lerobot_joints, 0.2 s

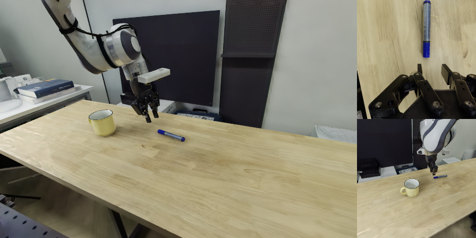R joints 9 45 -6 -102 -17 142 -58, 622 0 69, -6 -25 -97, -97 23 0, 42. Camera 78 -342 392, 81 34 -47, 35 -93 -6
{"j1.pos": 9.0, "j2.pos": 45.4, "j3.pos": -5.8, "j4.pos": -102.4, "j5.pos": -17.1, "j6.pos": 141.9, "j7.pos": -57.8, "grip.pos": 47}

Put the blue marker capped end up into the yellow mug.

{"j1.pos": 7.5, "j2.pos": 49.3, "j3.pos": -6.5, "j4.pos": -101.2, "j5.pos": -17.0, "j6.pos": 144.5, "j7.pos": -58.8, "grip.pos": 47}
